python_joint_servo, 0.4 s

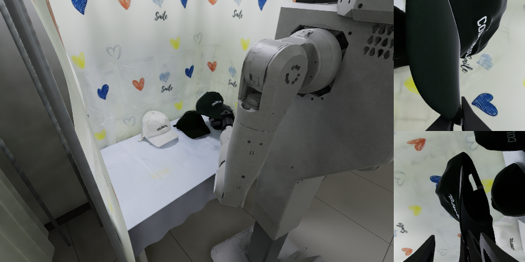R joints 18 -13 17 101 -119 5 17, 517 -125 197, 99 13 6, 0 38 -93, 48. L joints -1 11 -35 -88 108 -4 16, 563 -74 200, 88 -46 10, -1 19 98, 7. Torso joints -186. Base. Camera -349 600 826, 73 -38 -56, -46 -89 0
right.servo_j([0.317, -0.218, 0.297, 1.761, -2.082, 0.087, 0.299])
right.gripper.move(0.048)
left.servo_j([-0.015, 0.184, -0.616, -1.533, 1.888, -0.067, 0.276])
left.gripper.move(0.007)
torso.move(-0.186)
base.move(0.000, 0.000, 0.000)

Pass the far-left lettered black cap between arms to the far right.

right.servo_j([0.298, -0.219, 0.298, 1.740, -2.057, 0.098, 0.274])
right.gripper.move(0.049)
left.gripper.move(0.000)
